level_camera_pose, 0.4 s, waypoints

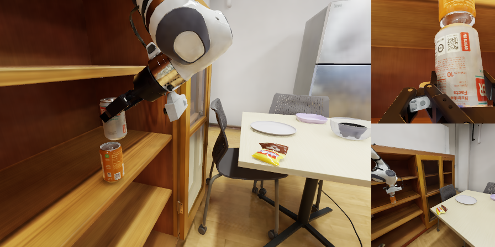R -196 121 461, -81 57 15, -16 3 -99, 58. Camera 385, 0 30 95, 100 0 0
R451530365419557515484503401058

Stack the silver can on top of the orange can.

R446534365419557515481500402018
